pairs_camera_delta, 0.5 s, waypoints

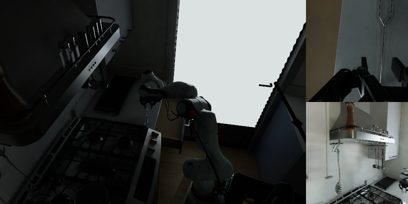R -36 45 1685, 1 75 66, -100 -1 3, 44. Camera 1205, 0 -75 -66

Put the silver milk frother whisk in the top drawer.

position x=-5 y=+3 z=+7 rotation rx=-0.3 ry=-0.8 rz=-0.3 grip=+1
